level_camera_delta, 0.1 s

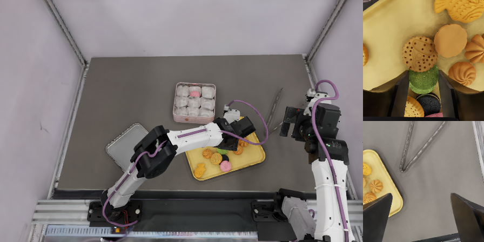R 368 766 397, 15 66 73, 98 0 -20, 87. L 137 939 420, 9 87 48, 98 0 -20, 43. Camera 965, -4 87 49, 100 4 0

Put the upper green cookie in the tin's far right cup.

R500500500 L500470482500500500457
